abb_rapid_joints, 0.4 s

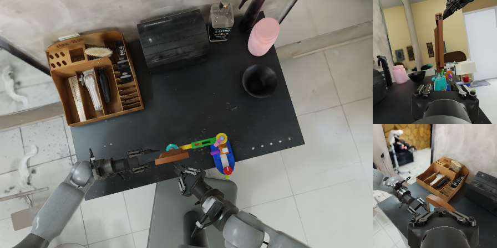R joints 92 62 -92 122 141 -20 10, 391 146 303, 43 66 -62, 88 -46 11, 3. L joints 147 0 -85 -102 -70 -39 45, 406 217 123, 38 -92 -1, -91 -37 -17, 37. Camera 421 114 1150, 12 1 -99, 14 -99 1
T_ROB_R: MoveAbsJ [91.9,62.4,-92.5,122.0,141.1,-20.0,10.4], vmax, fine, tool0;
T_ROB_R: g_MoveTo 2.8;
T_ROB_L: MoveAbsJ [146.7,0.4,-84.7,-102.0,-70.1,-38.6,45.4], vmax, fine, tool0;
T_ROB_L: g_MoveTo 36.6;

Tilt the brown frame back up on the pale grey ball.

T_ROB_R: MoveAbsJ [91.1,63.0,-92.7,120.6,140.5,-20.1,9.8], vmax, fine, tool0;
T_ROB_R: g_MoveTo 3.0;
T_ROB_L: g_MoveTo 37.3;
